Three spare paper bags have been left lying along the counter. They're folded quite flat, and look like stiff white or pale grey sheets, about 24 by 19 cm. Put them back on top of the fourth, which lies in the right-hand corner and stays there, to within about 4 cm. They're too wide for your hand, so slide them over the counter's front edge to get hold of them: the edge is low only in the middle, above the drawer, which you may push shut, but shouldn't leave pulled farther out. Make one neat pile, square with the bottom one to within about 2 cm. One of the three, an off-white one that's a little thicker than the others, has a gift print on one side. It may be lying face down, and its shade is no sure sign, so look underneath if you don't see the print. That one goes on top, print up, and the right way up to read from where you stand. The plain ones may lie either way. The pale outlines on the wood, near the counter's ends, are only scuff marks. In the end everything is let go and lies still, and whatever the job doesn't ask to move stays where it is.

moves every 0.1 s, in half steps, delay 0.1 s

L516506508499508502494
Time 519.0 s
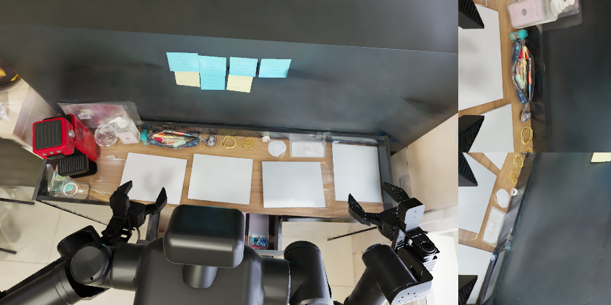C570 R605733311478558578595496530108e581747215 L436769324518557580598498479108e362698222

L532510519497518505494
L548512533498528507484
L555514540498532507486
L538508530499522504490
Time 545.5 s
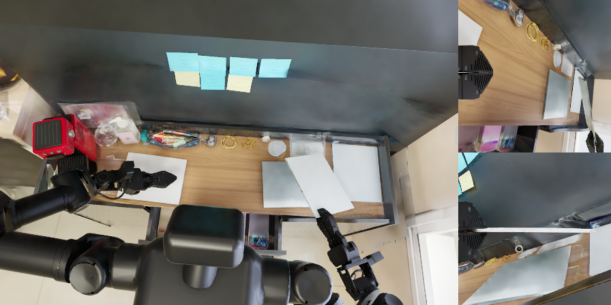C570 R583770299466515593469592475004e588700183 L455785331584550519523499403000e357699274

R527506501505508480497
R525504502504508483497
R523506502504506484497
R526506506504506483497
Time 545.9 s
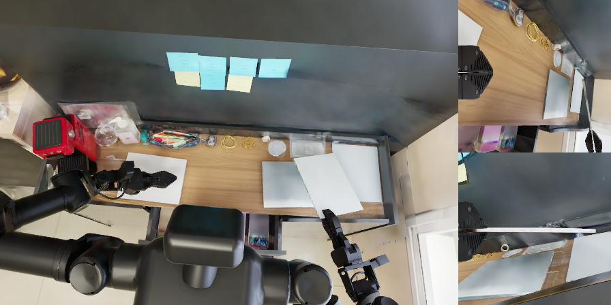C570 R588772299472516595479595477004e584702181 L455785331584550519523499403000e357699274

R530508505504508483497
R526506504504508484497
R525506508503508489497
R524506513502506491497
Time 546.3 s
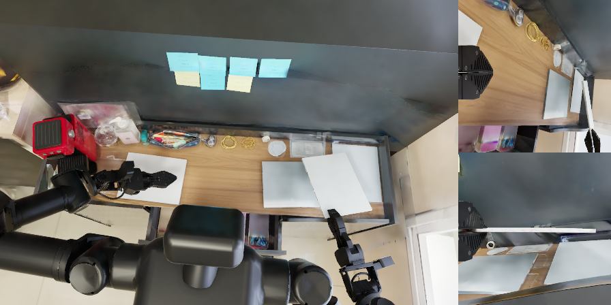C570 R594774300479517596489597480004e581704180 L455785331584550519523499403000e357699274

R522508515500506490497
R524512515498508490497
R522508515500508492497
R513504511500504494497
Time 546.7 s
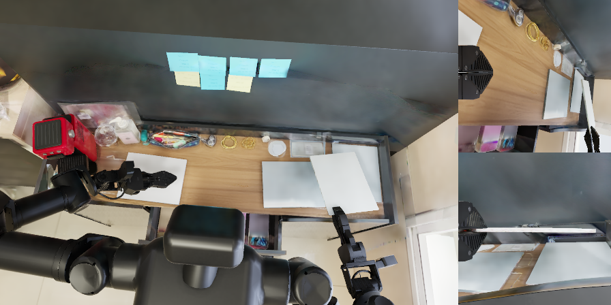C570 R599776302485519597495598480004e580707180 L455785331584550519523499403000e357699274

R514504513499504496497
R517506518497506497497
R518506522497506497497
R518506522500506498497
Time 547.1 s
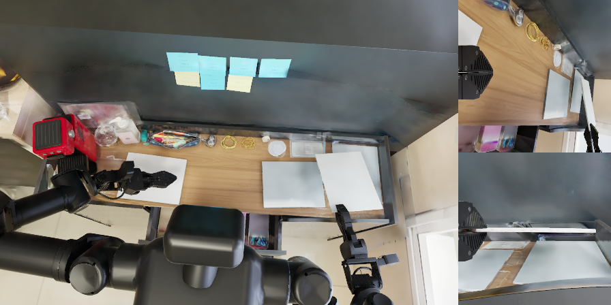C570 R603777305490522597498597478004e580709181 L455785331584550519523499403000e357699274

R518506522500506498497
R520508522497506497497
R520508522497506497497
R511502518
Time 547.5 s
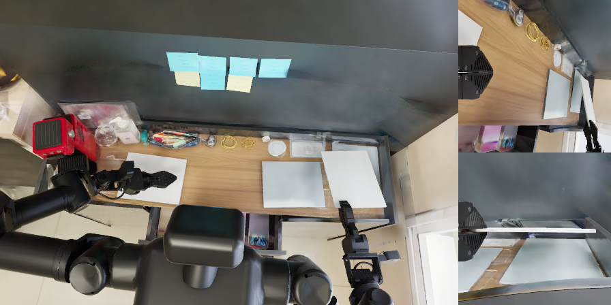C570 R607779308495524597499597476004e580712182 L455785331584550519523499403000e357699274

R509502518500504498497
R516508521498506499497
R516508523498504499497
R518508522498504499497
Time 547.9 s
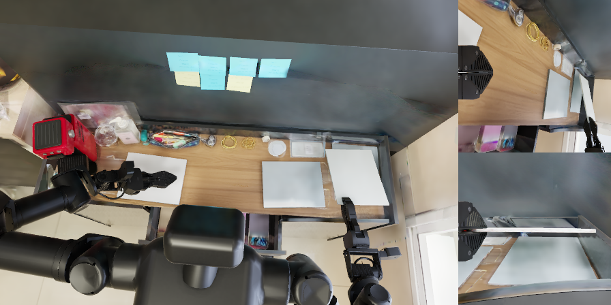C570 R610781312499526597499597474004e581715184 L455785331584550519523499403000e357699274

R520510522497506497497
R518510522497506497497
R513506517
R508510516
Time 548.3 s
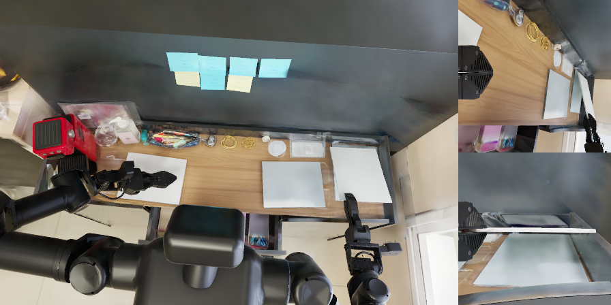C570 R614782315503528596499596472004e582718186 L455785331584550519523499403000e357699274

R512520516
R510522516
R507526511487500499514
R506530507475500500508
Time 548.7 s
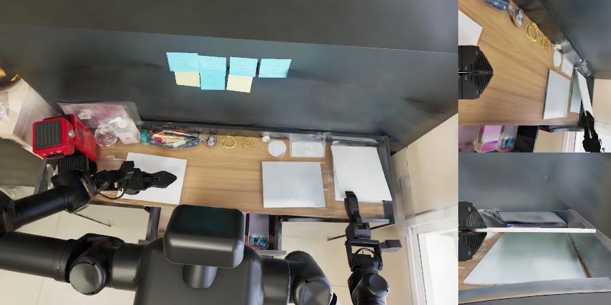C570 R616787318504530595499595470005e585720189 L455785331584550519523499403000e357699274

R501524506469500501517
R499522504467498500512
R497510505481498499509
R497508505484498500513
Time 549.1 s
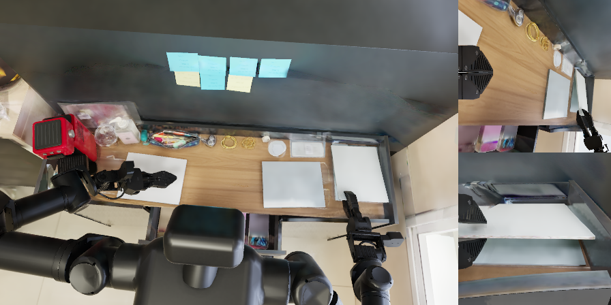C570 R617792318504550587499587450020e589718191 L455785331584550519523499403000e357699274

R498520500477500500511
R500514506479498499508
R498514507480498501513
R500512508480500501511
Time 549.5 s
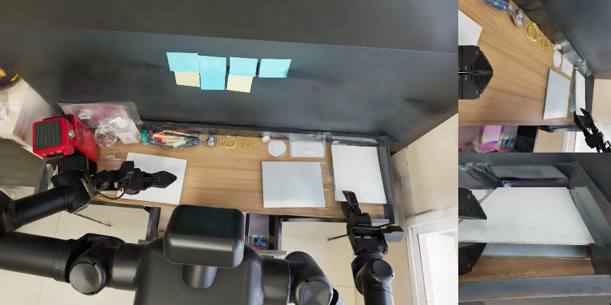C570 R617797318503563578498578437032e592717193 L455785331584550519523499403000e357699274

R498508509482500500508
R498504509487498499500
R497492495
R497482478
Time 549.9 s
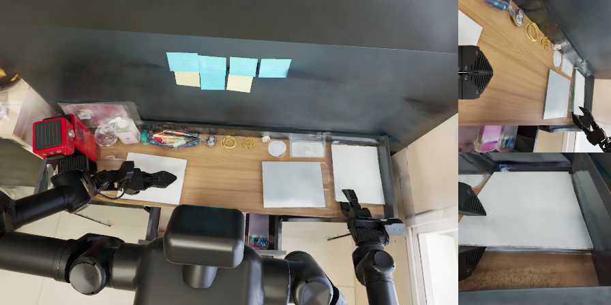C570 R617798318503571570499570429040e596716196 L455785331584550519523499403000e357699274

R499484471
R500488477
R500492490
R500498494
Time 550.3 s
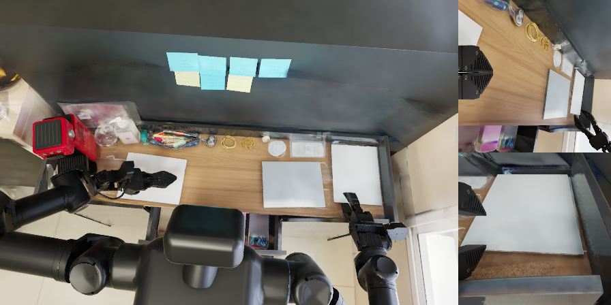C570 R616795314503571570499570429040e594713193 L455785331584550519523499403000e357699274

hold
hold
hold
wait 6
R498486492500500500489
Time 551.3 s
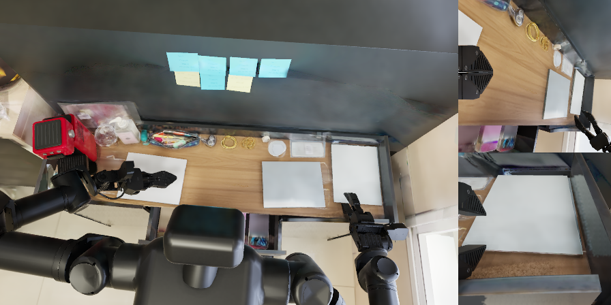C570 R616795314503571570499570429040e593712192 L455785331584550519523499403000e357699274

R499470486500500500489
R500452482500500500474
R500438484502500500479
R502442485502500500473
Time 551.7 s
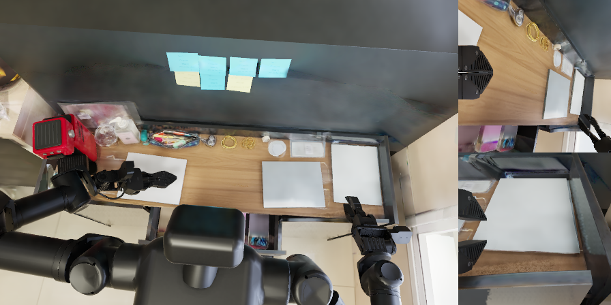C570 R616789310502572570498570428023e591710189 L455785331584550519523499403000e357699274

R500452485502500500482
R500472494501500498491
R500488500
R499494504
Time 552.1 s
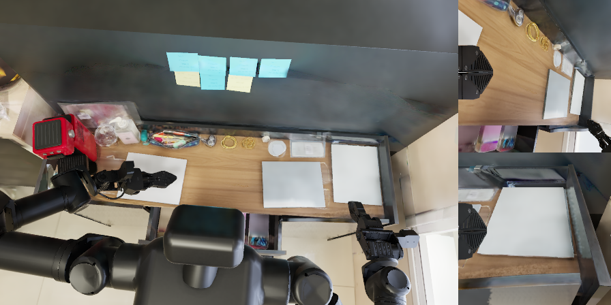C570 R616782307503572570498570429000e588707185 L455785331584550519523499403000e357699274

R501496504
R501496506
R499496504
R499496504
R499498504
hold
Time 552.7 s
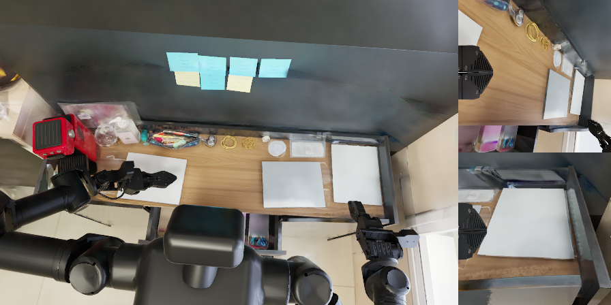C570 R616781308503571570498570429000e588707185 L455785331584550519523499403000e357699274

hold
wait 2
R499504502500498502500e501506504
R493514514500494502500e503526512
R486526528499488504500e508550525
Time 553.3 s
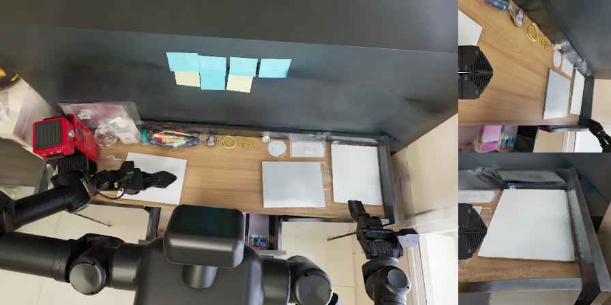C570 R616782309502571570499570429000e589710187 L455785331584550519523499403000e357699274

R476534545499482504500e510570541
R473540558501478504500e514584556
R468542568499474504500e514588571
R469538572498472500500e516584581
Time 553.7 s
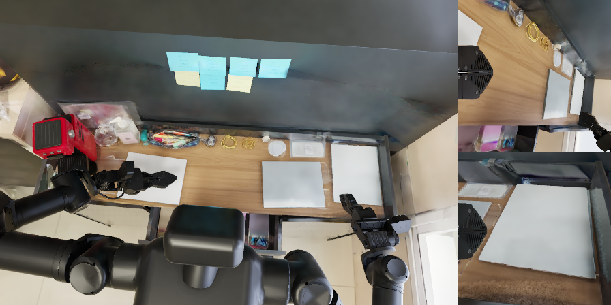C570 R610791318488573567509568428000e591723197 L455785331584550519523499403000e357699274

R469530574500472498500e516572587
R471526567498474499500e513560585
R480520559497478497500e514546579
R487510549499482496500e510532564
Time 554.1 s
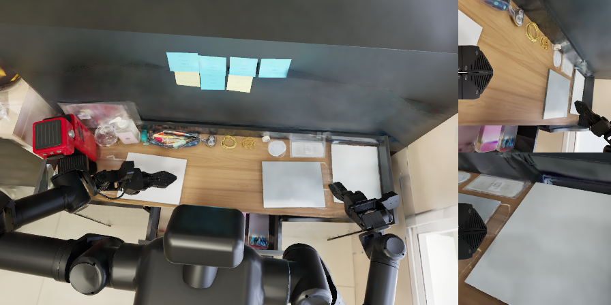C570 R604797329478575563523566429000e593735210 L455785331584550519523499403000e357699274

R491504529499488496500e506518540
R497502513e502508518
hold
hold
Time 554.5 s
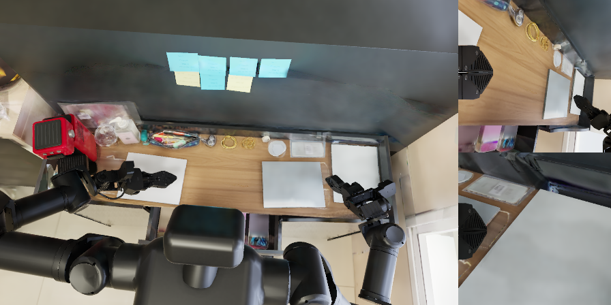C570 R603798334476575561529566430000e594739218 L455785331584550519523499403000e357699274

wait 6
R500504500
R500506500
R498504500
R498504500
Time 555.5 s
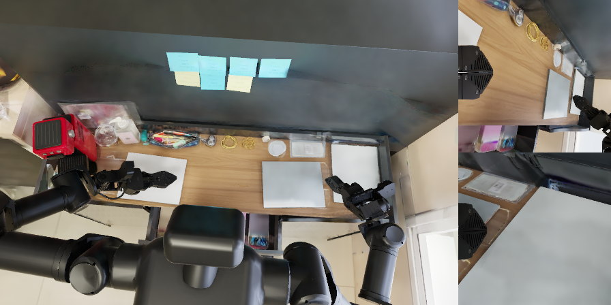C570 R603799334476576560530565430000e594739218 L455785331584550519523499403000e357699274

hold
R500504500
R500504502
R498506500
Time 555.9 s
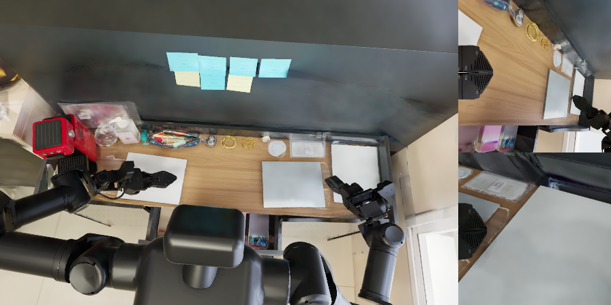C570 R603799334476576560530565430000e594739218 L455785331584550519523499403000e357699274

R498504500
R498504500
R498504500
R498504500
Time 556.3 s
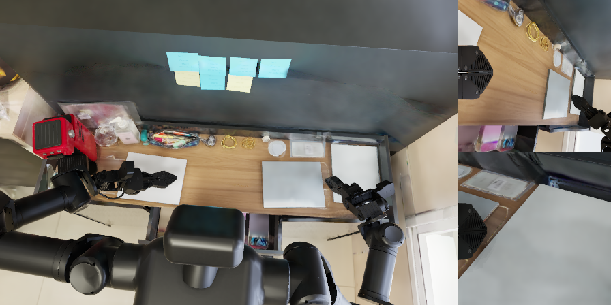C570 R603800334476576560530565430000e594739218 L455785331584550519523499403000e357699274

R498504500
R498506500
R498506500
R500506500
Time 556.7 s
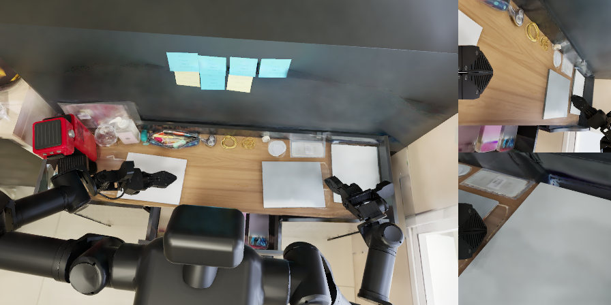C570 R603801334476576560530565430000e594739218 L455785331584550519523499403000e357699274

hold
R498504500
R498504500
R498504500
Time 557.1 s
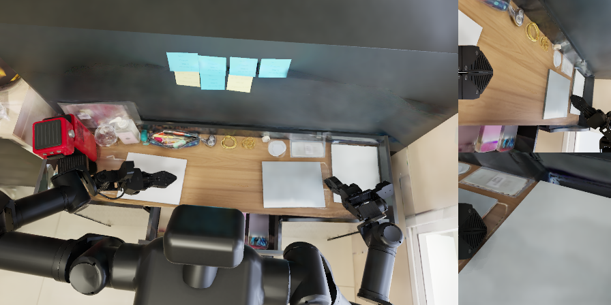C570 R603802334476576560530565430000e594739218 L455785331584550519523499403000e357699274

R498504500
R498506500
R498506500
hold
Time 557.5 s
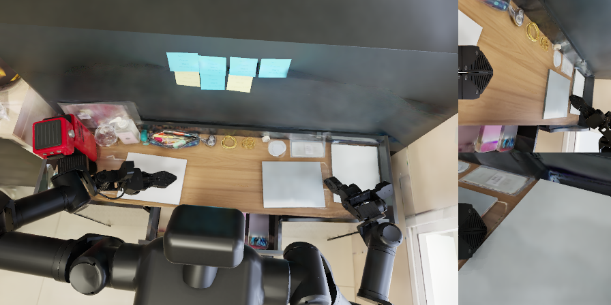C570 R603803334476576560530565430000e594740219 L455785331584550519523499403000e357699274

R498502500
R498504500
R498506500
R500506500
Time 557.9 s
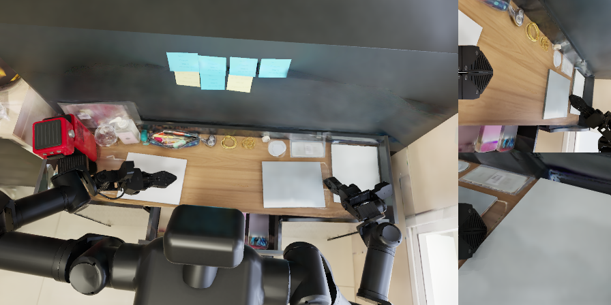C570 R603804334476576561530565430000e594740219 L455785331584550519523499403000e357699274

R500506500
R501508498
R500500500
hold
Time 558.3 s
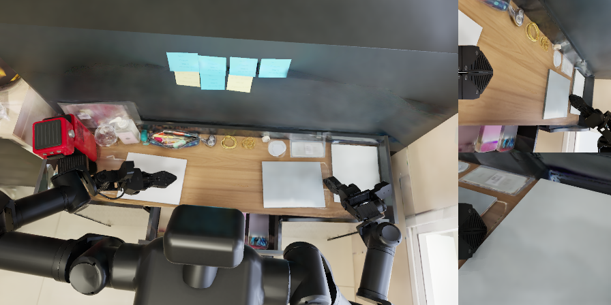C570 R603804335475575561530566431000e594740219 L455785331584550519523499403000e357699274

hold
hold
hold
R494500500
R487498499
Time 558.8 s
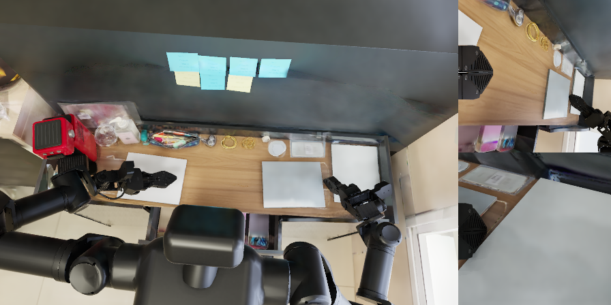C570 R603804334476576561529565430000e594740219 L455785331584550519523499403000e357699274

R477498500502496501500
R471500501503494503500
R467500500503494503500
R466500502504494501500
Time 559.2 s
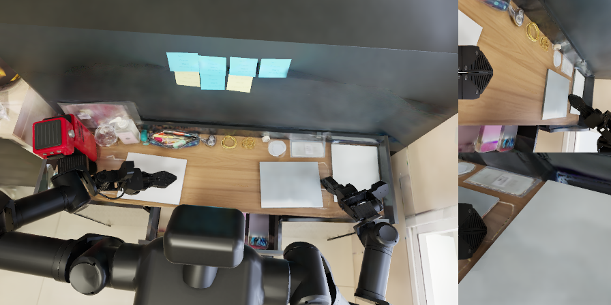C570 R598804335473575561530567432000e593741218 L455785331584550519523499403000e357699274

R466500502504492501500
R465500501503492503500
R469498501503492503500
R468498504505492503500
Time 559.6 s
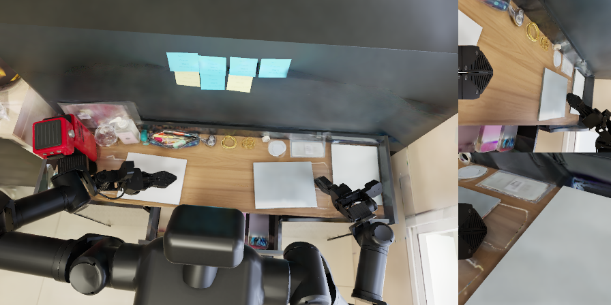C570 R592804335469573561533568435000e592741218 L455785331584550519523499403000e357699274

R468498504504492501500
R466498504502492501500
R466498504503492503500
R466498504505492503500
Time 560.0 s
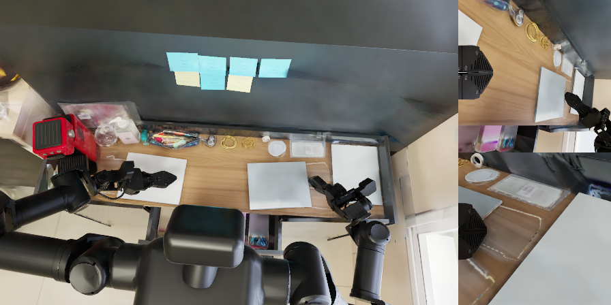C570 R587804335466572561535570438000e591742218 L455785331584550519523499403000e357699274

R468498504505494503500
R468498502505494503500
R468498504505492503500
R470498503502492501500
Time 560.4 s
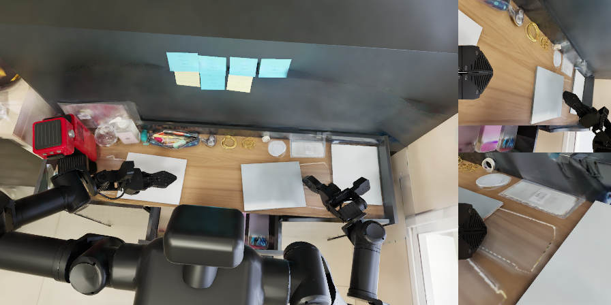C570 R580804336461569561537572442000e590743218 L455785331584550519523499403000e357699274

R472498503502494501500
R474498502502494501500
R476498504503494503500
R478498503504494501500
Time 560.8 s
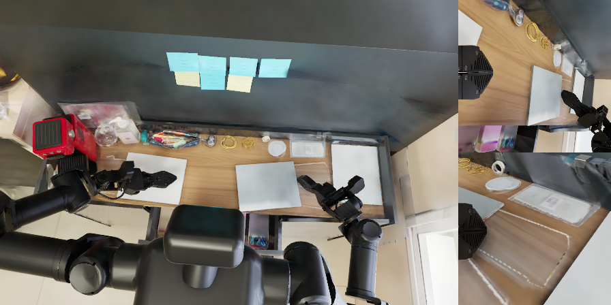C570 R575804336458568560539574444000e590743219 L455785331584550519523499403000e357699274

R482500502
R482498502502496501500
R484498502
R492498502
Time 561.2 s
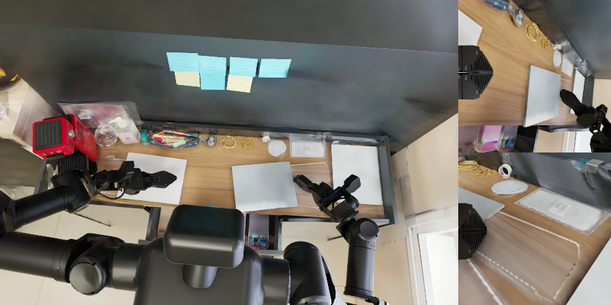C570 R572804337457567560540574446000e589744219 L455785331584550519523499403000e357699274

R492500502502498501500
R488498503
R488498501500498502500
R490500500
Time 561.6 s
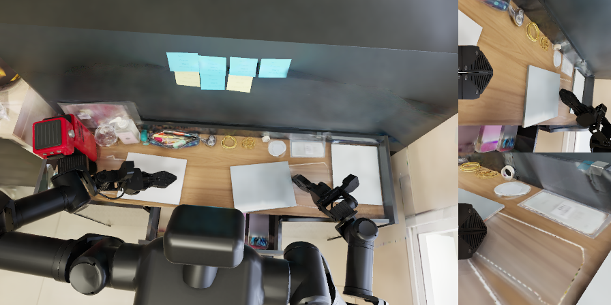C570 R571804337456566560540575447000e589744219 L455785331584550519523499403000e357699274

R490498502502496501500
R490498502
R494500501
R494500501
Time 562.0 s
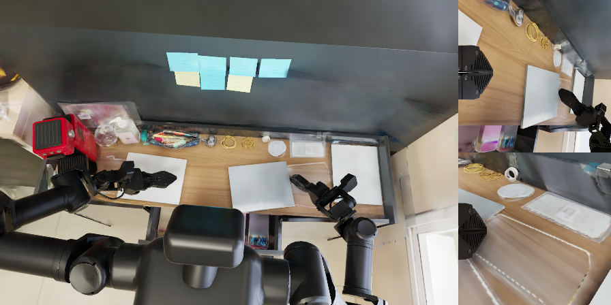C570 R569804337454565560540576448000e589744220 L455785331584550519523499403000e357699274

R494498501
R492498502500498500500
R492498502
R492498502502498501500
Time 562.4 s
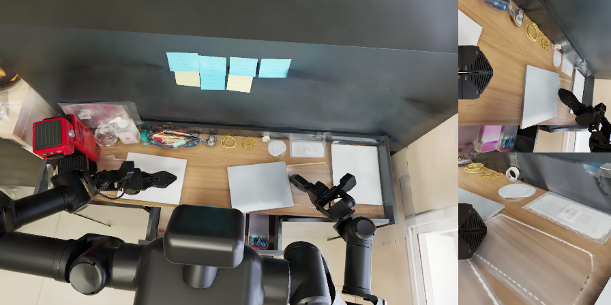C570 R568804337454566560541575448000e589745220 L455785331584550519523499403000e357699274

R494498500
R494500500
R494500500
R492498500500498500500
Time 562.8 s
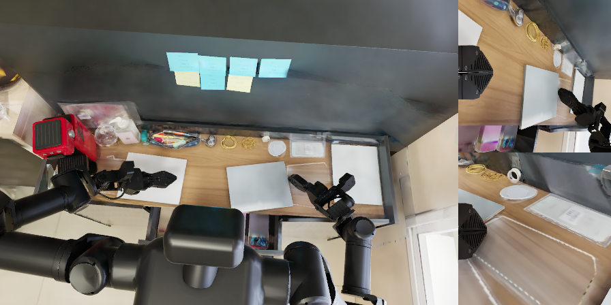C570 R567804337453565560541576449000e589745220 L455785331584550519523499403000e357699274

R494498501
R494498501
R496498501
hold
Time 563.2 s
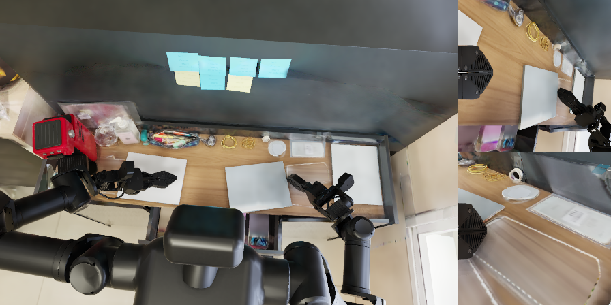C570 R566804337453565559541576449000e588745220 L455785331584550519523499403000e357699274

hold
hold
R488498495502494501500
R479500489502490501500
R475502484500490500500
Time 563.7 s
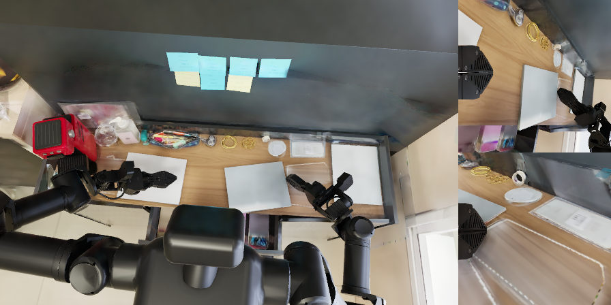C570 R564803337451564559542577452000e589745220 L455785331584550519523499403000e357699274

R479504483500492500500
R475504484500492500500
R473504484498490500500
R471504483498490500500
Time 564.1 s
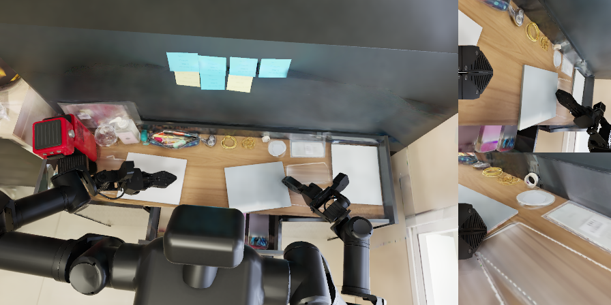C570 R560803334447563557544577454000e589744219 L455785331584550519523499403000e357699274

R473504482500490500500
R471504483500490500500
R471504483498490500500
R473504482500490500500
